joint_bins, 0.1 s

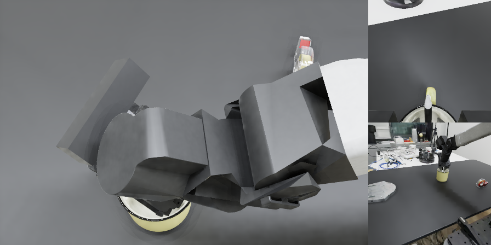R joints 10 141 114 -24 26 23, 587 43 80, 63 -34 -70, -41 -91 7, 26. Camera 526 211 557, 3 -45 -89, -100 -7 0

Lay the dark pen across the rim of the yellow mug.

128 128 128 128 128 128 90
